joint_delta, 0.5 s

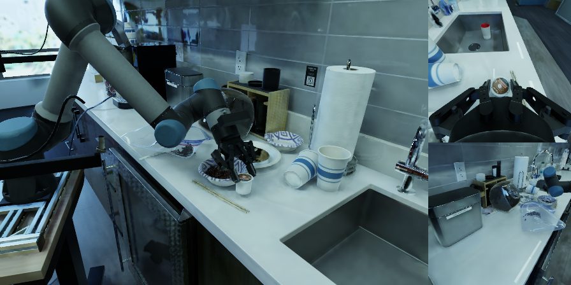R joints -201 -60 107 -170 -122 39, 633 -243 63, 23 -66 -71, -94 -34 1, 47. Camera 391 -888 460, 22 89 -40, 97 -23 1

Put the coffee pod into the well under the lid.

R501466486544499500460
